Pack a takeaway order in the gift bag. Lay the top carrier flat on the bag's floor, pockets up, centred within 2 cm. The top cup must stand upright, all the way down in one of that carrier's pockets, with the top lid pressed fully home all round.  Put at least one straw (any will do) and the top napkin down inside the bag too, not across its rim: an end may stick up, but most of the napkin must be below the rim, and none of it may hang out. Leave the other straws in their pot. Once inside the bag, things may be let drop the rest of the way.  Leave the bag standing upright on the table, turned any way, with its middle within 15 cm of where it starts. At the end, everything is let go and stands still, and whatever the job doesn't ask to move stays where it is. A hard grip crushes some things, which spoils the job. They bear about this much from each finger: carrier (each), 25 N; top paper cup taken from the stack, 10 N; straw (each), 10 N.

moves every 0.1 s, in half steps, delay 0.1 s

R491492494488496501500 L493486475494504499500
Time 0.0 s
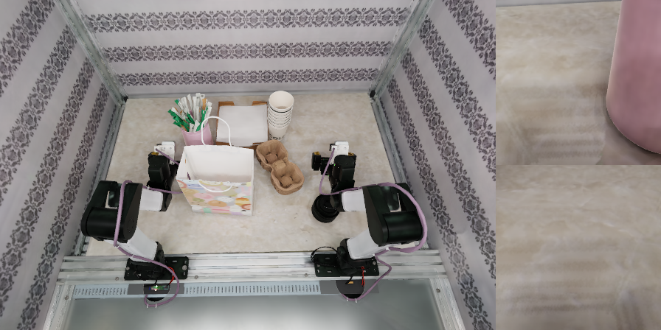C559 R572717391508540591600495493093 L425717394498536593600504501093

R482484489477492503500 L486474448489506498500
R476472488471490502500 L484462432486508498500
R469458496474488502500 L482454433488510497500
R467470490470488503500 L487464437485510497500
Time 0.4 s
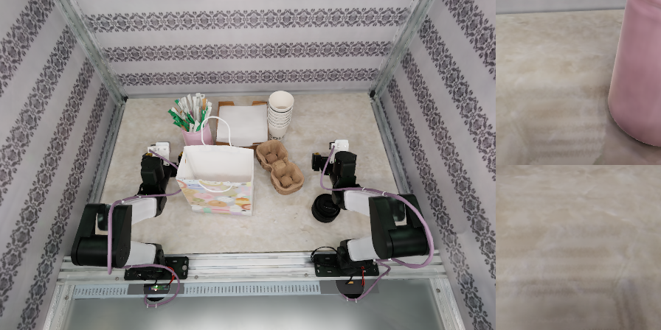C559 R571715390506548588600494496093 L423708388499536593600503500093

R468484481464488502500 L490468437482512496500
R474488479470490503500 L497480450482510496500
R473482478470490503500 L504468452478512494500
R472476476468488504500 L510452454477516493500
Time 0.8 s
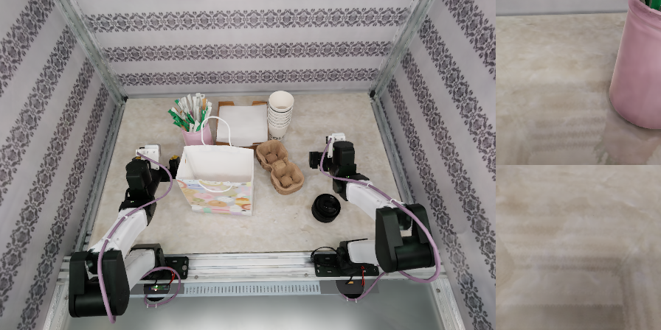C559 R567713389502561579600494502093 L420701379501540592600501498093

R467466477468488504500 L510428447477516490500
R474466482476490505500 L512446456481514492500
R472472476475492504500 L518458451477516490500
R471476472471492502500 L520464444472518489500
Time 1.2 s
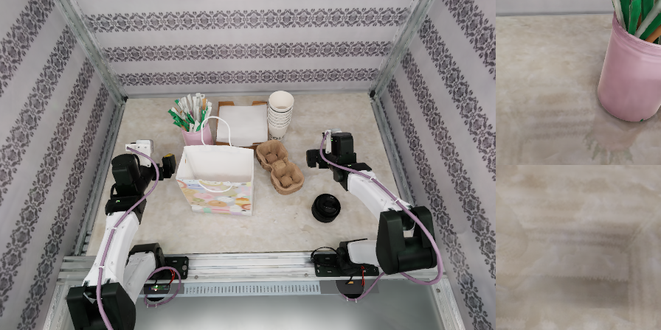C559 R564710387497572570600496508093 L420690374507545589600496494093

R467470473470490500500 L517442439473518488500
R474474479476492501500 L517440449483516491500
R474486479473492501460 L522444446482516489500
R473494478469492499460 L524450439476518488500
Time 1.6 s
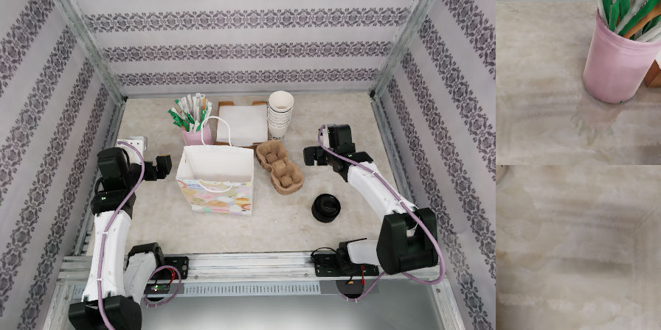C559 R560705384494578562599497512083 L421682368514553584599491490093

R465488481469492499471 L523434435475518487500
R471484485477494500490 L520446447482516489500
R469488483476494498495 L531458439478520487500
R468492481472492496500 L539468430471522482500
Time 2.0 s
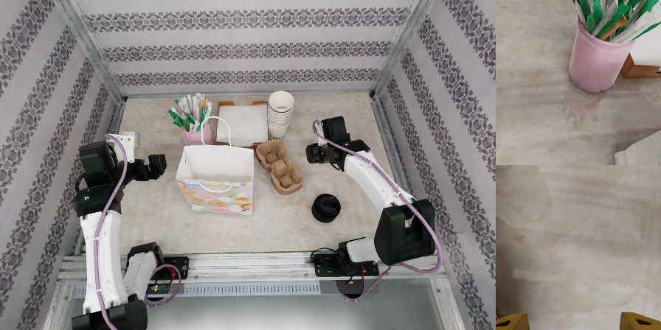C559 R556703383493585552599498517045 L422670361520557579598486486093

R461490482471492495500 L543454422470522480500
R472490483476494495500 L537462437478518484500
R470494477474494495500 L544460436481518485500
R466496475470494493500 L549458435481518485500
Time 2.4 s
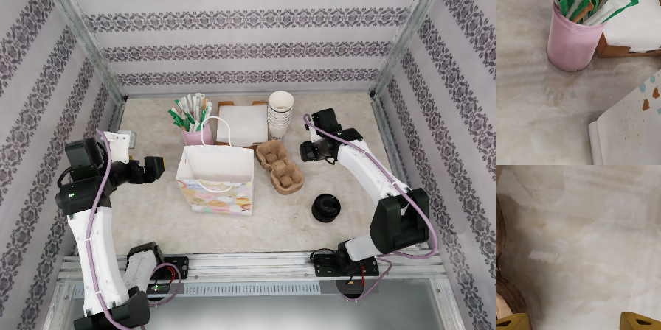C559 R550702382492590542598498521045 L426663353528564572596479481093

R460496477468492491500 L548446441483518485500
R457496473466490491500 L558444438488518484500
R459498469463490491500 L568452434487518482500
R465498467464492489500 L570460437487518482500
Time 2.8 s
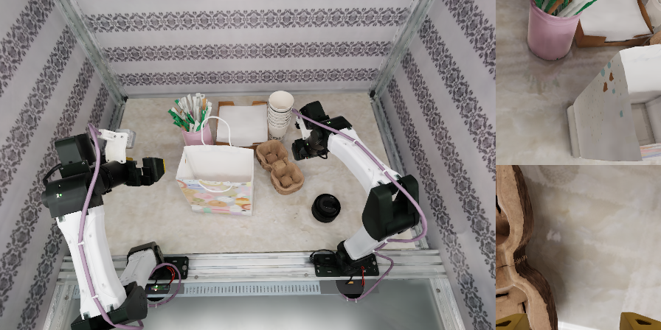C559 R543701382493595531596498527045 L431654346534566567594474477093

R466500465464492489500 L571460438488520484500
R471500462466492491500 L568464444492520486500
R473498465467494490500 L560466450493520488500
R478498464468494491500 L547472459493514490500
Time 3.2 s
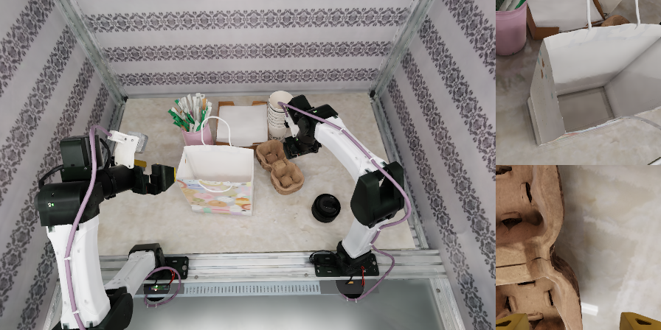C559 R537700381495598519595498532045 L443647338548564559588469463093

R486498468474496492500 L529478468495506494500
R485500474478496494500 L515488481495502496500
R483500481481496495500 L500496490493496498500
R476498485484496495500 L498496494496494498500
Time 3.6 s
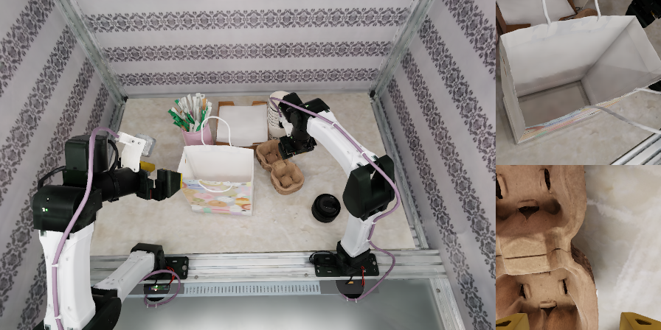C559 R533700380497599511594499535045 L448645334554564555584467457093

R478498487484496495500 L500496493
R483498485485498497500 L500496493
R486498485485498497500 L500496493
R488500484485498497500 L500494493
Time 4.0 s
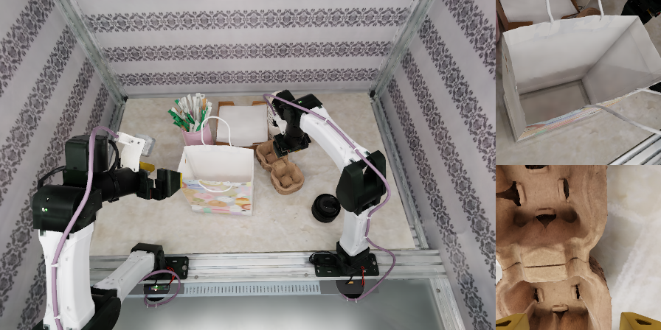C559 R529699381497600508593500537045 L447645334553564556585466459093

R483500485486496495500 L501496494
R488502484486498495500 L499498496
R495502481486498495500
R500502480488500494500
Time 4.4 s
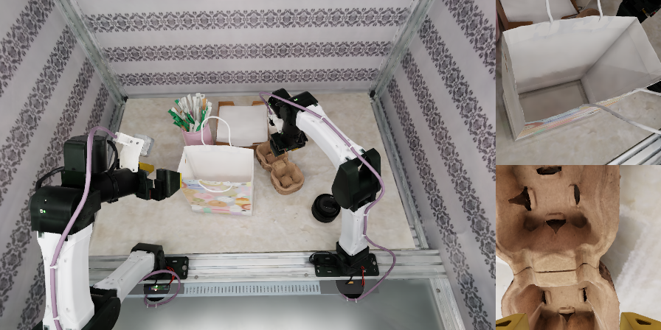C559 R527699382497600506592500538045 L447644333553564556585465460093

R503500480489500496500
R502500483489500496500
R502500483489500496500
R501502484492500496500
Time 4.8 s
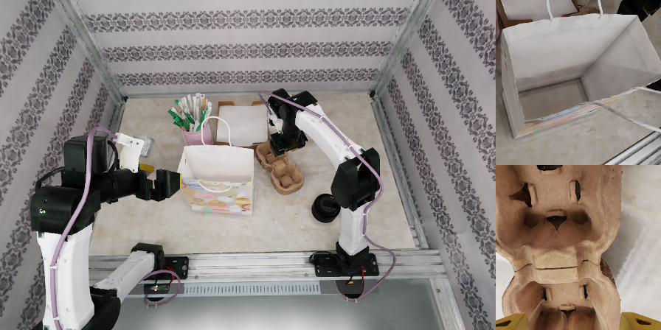C559 R527699381498600505592500538045 L447644333553564555585465460093

R502502486493500498500
R500502490
R502502496
hold
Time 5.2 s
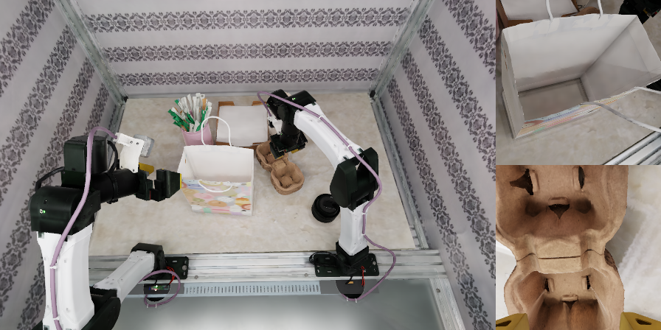C559 R527699380499600502592500539045 L447644333553564555585465460093

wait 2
R494522502499496498500
R488542501496492498500
R488542501497492500500
R486550501499490498500
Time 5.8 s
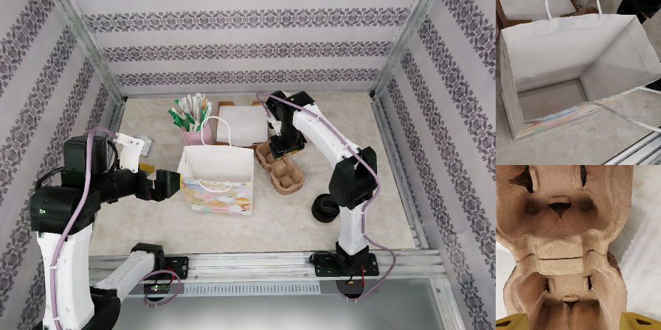C559 R527702379500600499592500539045 L447644333553564555584465459093

R485548504500490500500
R485546507501490502500
R486544508501490502500
R490538507503490500500
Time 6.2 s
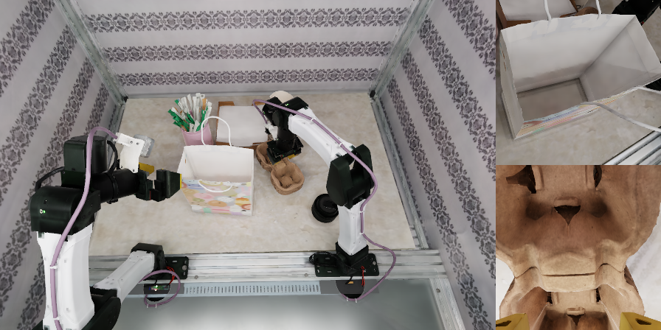C559 R525707378501600497591500541045 L448644333553564555584465459093

R489534506503490500500
R491530504503490500500
R494530505503492500500
R496530505503494500500
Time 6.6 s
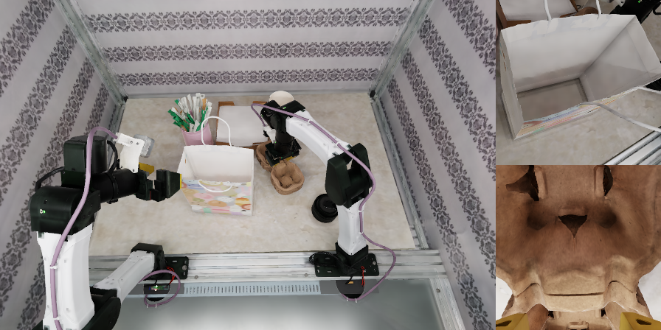C559 R524711379501600497591501542045 L448644333553564555584465459093

R498532504503494500500
R498528504503494500500
R498522504503494500500
R498514507503494500500
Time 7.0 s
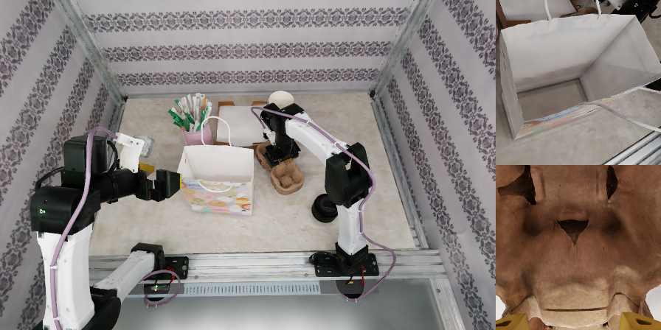C559 R524714378501600497591500542045 L448644333553564555584465459093

R498514504503494500500
R498512504503494500500
R500512503
R500506503
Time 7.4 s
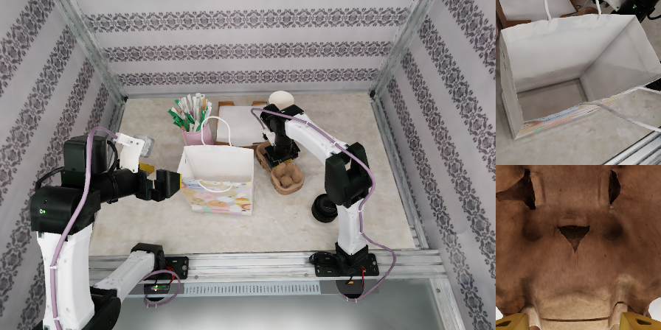C559 R524715379501600497590501543045 L448644333553564555584465459093

hold
hold
hold
R500500500500500500495
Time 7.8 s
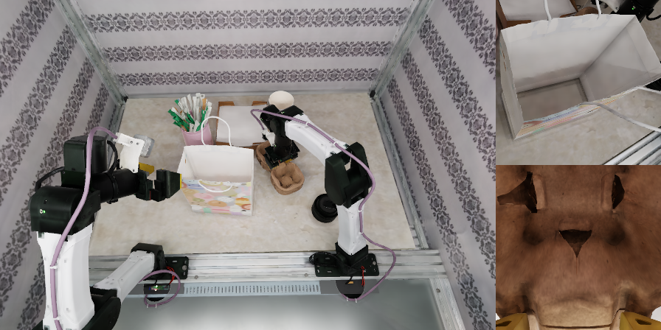C559 R524715379500600498589501545045 L448644333553564555584465459093

R500500500500500500495
R500498500500500500494
R502498499500500500494
R500498497499500498494
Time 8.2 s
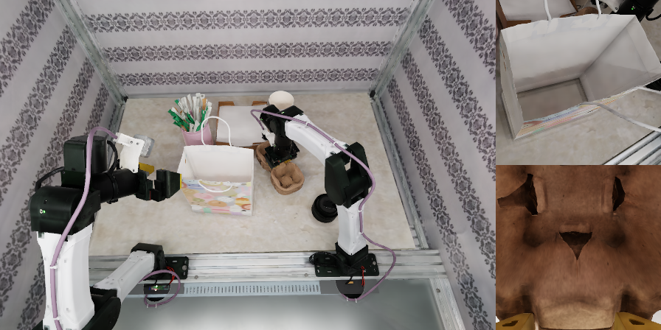C559 R524716379500600498589501545038 L448644333553564555584465459093

R500498497500500500494
R502496499498500501495
hold
hold
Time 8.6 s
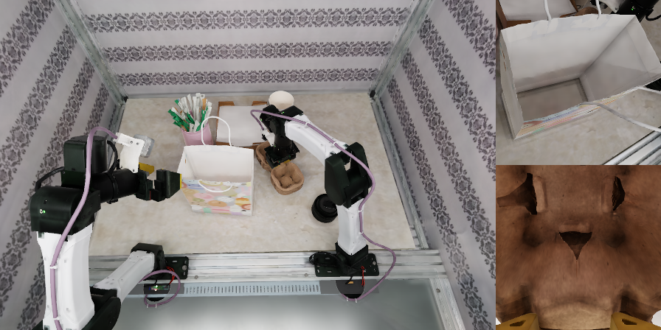C559 R524716379500600498589501545033 L448644333553564555584465459093

hold
R503496500499500498507
hold
hold
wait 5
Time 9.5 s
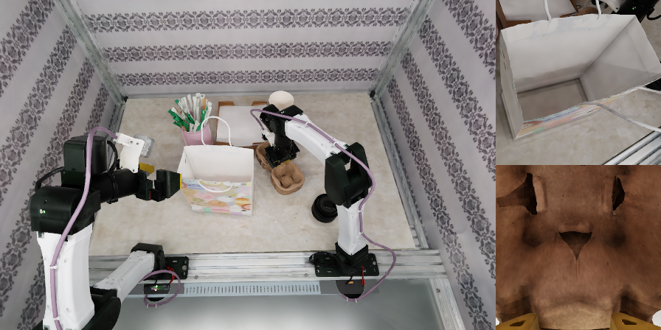C559 R524715379501600498589501545033 L448644333553564555584465459093

hold
hold
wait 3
R500476497
R504452495499502498500
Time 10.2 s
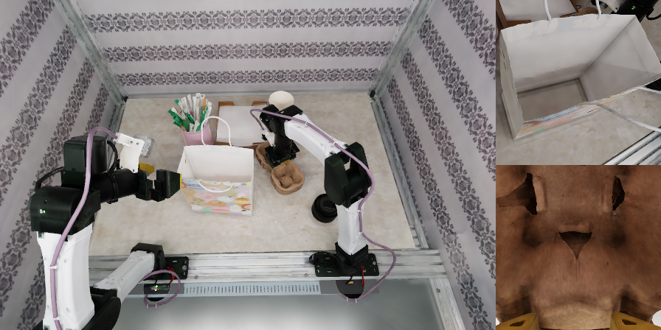C559 R524715379501600497589501545033 L448644333553564555584465459093

R504432495
R505424494
R513424490502498499500
R520426487506494501500
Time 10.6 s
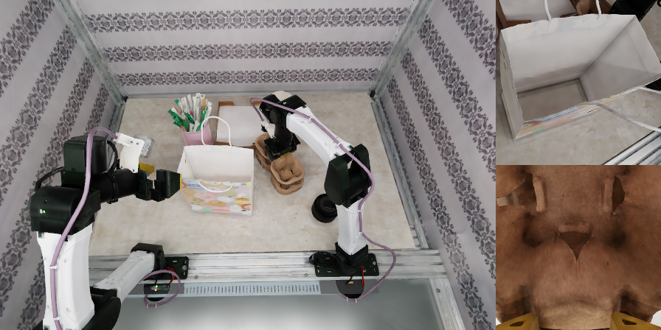C559 R522704381499600501589501545033 L448644333553564555584465459093

R532418486515486503500
R540394490529480508500
R538366491544478514500
R536356488549478515500
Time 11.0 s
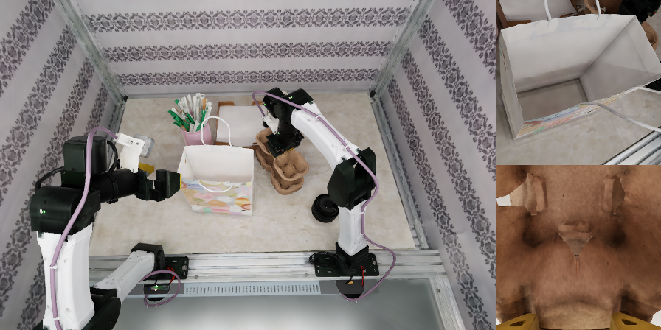C559 R525694380496600505586501551033 L448644333553564555584465459093

R513366478550476512500
R491380474548478511500
R464386469549478508500
R442378466551476511500
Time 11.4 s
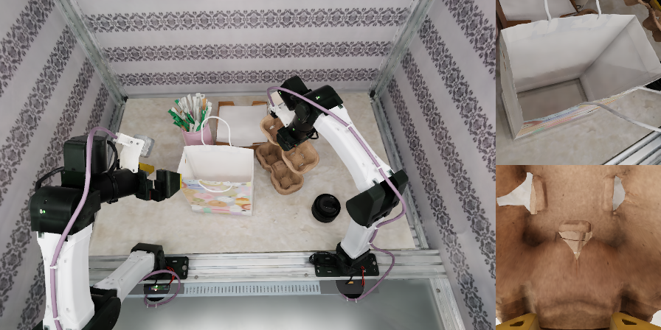C559 R527675375488596525580495560033 L448644333553564555584465459093

R430362468557476515500
R435350471561480517500
R437348470560482520500
R439352469559482518500
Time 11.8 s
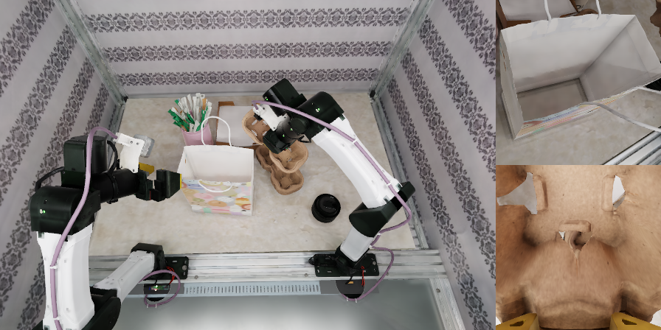C559 R514659368478588541569484570033 L448644333553564555584465459093

R441376472551484517500
R442398476544484514500
R450428488534488512500
R438450492529486508500
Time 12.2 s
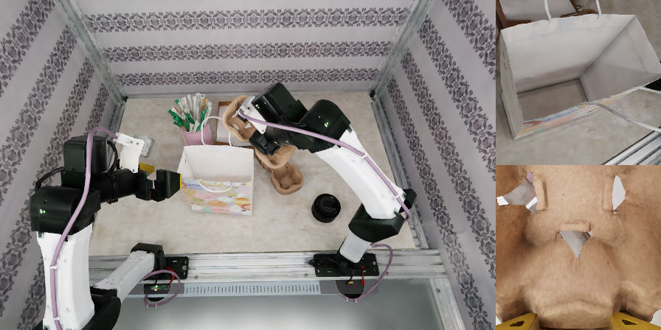C559 R504644361466577554561473575033 L448644333553564555584465459093

R422466497525484506500
R418472497523484507500
R413480498520482507500
R415486497518482507500
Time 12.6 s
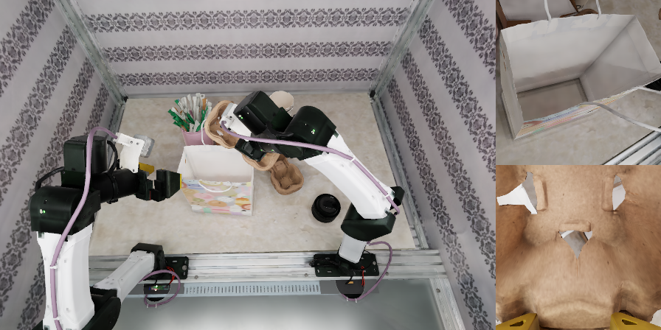C559 R494643357463575555551467580033 L448644333553564555584465459093

R413486498517482509500
R430484501516486511500
R438482504514488512500
R441478505512490513500
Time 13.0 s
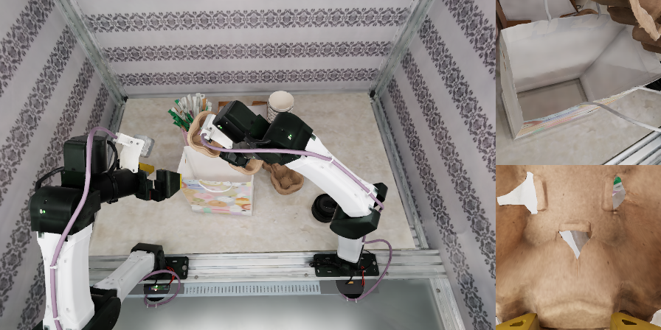C559 R484647355460576552541464584033 L448644333553564555584465459093

R440478503511490514500
R443482501511490514500
R452484499510492513500
R456480501508492514500
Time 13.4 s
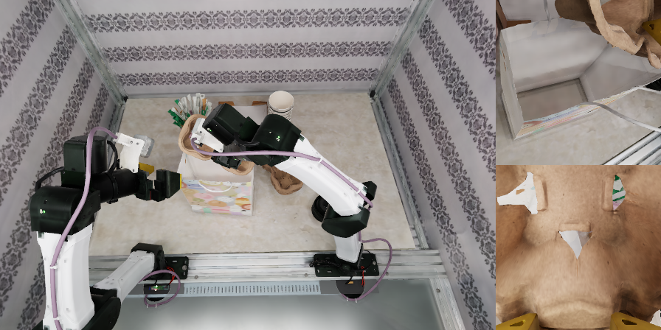C559 R479648354459576551536462585033 L448644333553564555584465459093

R456480501508494514500
R456480501508494514500
R459480499508494514500
R462480499507494515500
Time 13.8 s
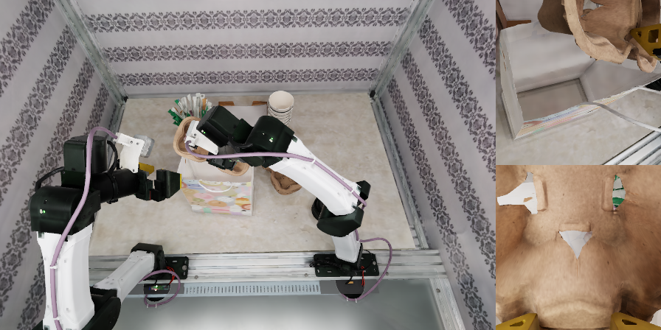C559 R475650354458576550534462586033 L448644333553564555584465459093

R466476501507496515500
R470474503507496515500
R471474502507496515500
R477476500505498514500
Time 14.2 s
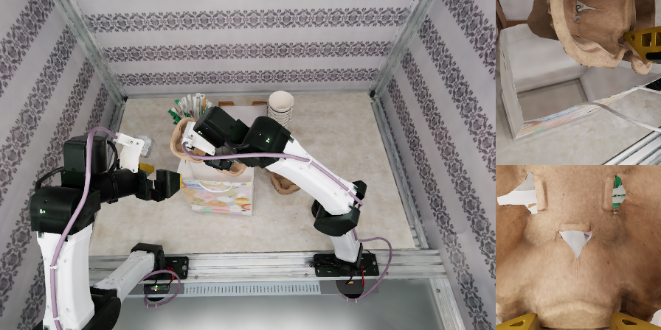C559 R474650354457575550533461586033 L448644333553564555584465459093

R477476500505498514500
R477476500505498514500
R480480500505498514500
R482484503504500512500
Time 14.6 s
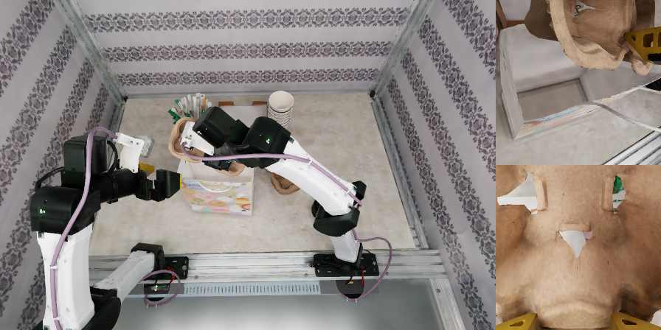C559 R473649353455574550533461586033 L448644333553564555584465459093

R488488504503500508500
R498490501
R502494499
R502496499
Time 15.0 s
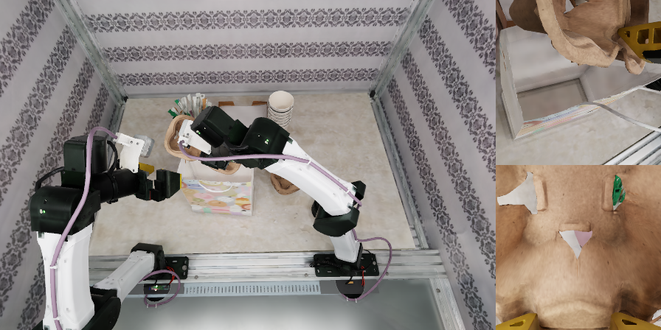C559 R470648354453572551534461586033 L448644333553564555584465459093

R504496499
R504498499
R504498499
R504498499
R504498499
R504498499
R504498499
R504498499
R504498499
R504498499
R504498499
R504498499
R504498499
R508522491499500488500
R513544485497498477500
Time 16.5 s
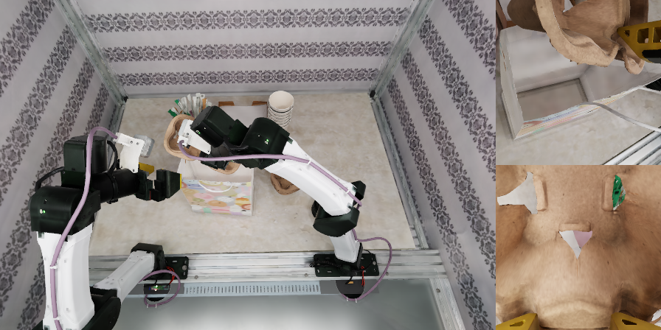C559 R470647354453572551534461586033 L448644333553564555584465459093

R510562480491492474500
R504574479484488472500
R500570487480484480500
R492564493478482487500
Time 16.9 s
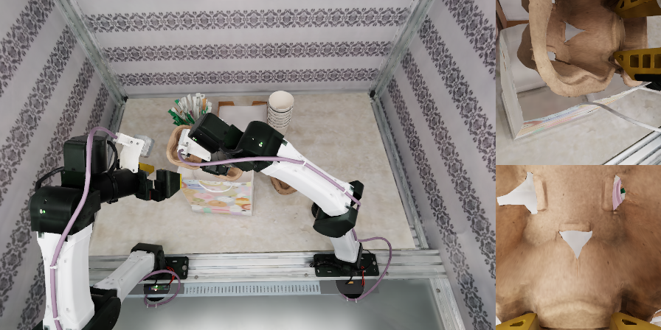C559 R471653351457578546527462589033 L448644333553564555584465459093

R490570500476482491500
R492566509475486497500
R494562512477488500500
R496546508481488505500
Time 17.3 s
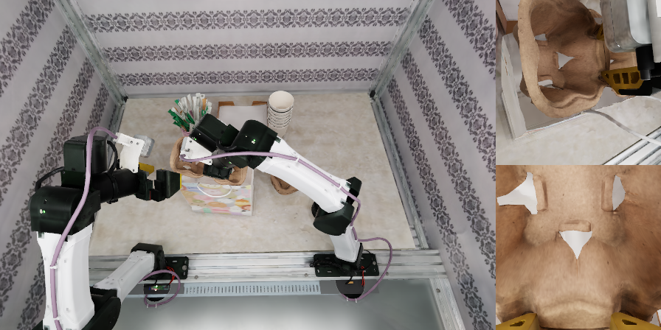C559 R471662350459585535519470594033 L448644333553564555584465459093

R497534502483488508500
R497526500484488509500
R498526497484488509500
R498530497483488508500
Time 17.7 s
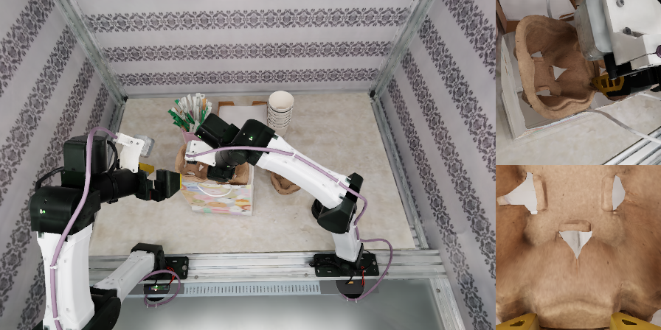C559 R472671351459588523514482597033 L448644333553564555584465459093

R498532497482488506500
R497532500482488506500
R502534499482488506500
R504536499482488503500
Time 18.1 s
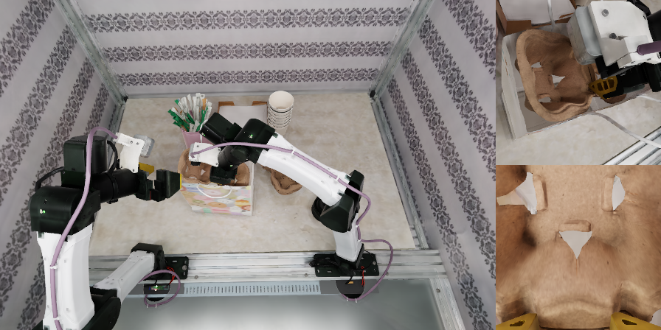C559 R473676351458590513510490599033 L448644333553564555584465459093

R506532498484488502500
R501522502488492501500
R501524504490494500500
R500530507490496497500
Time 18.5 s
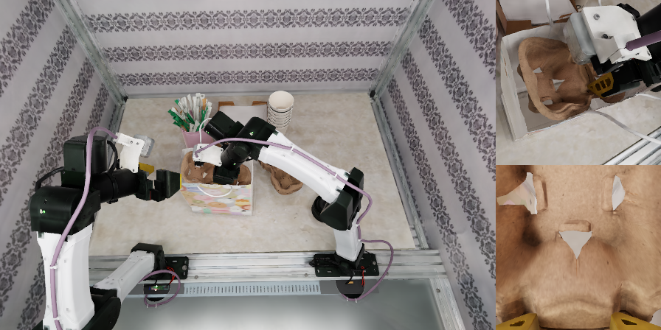C559 R474679351457590506507496600033 L448644333553564555584465459093

R502534509491498494500
R500540510490498493500
R500542510488498491500
R499542508488498491500
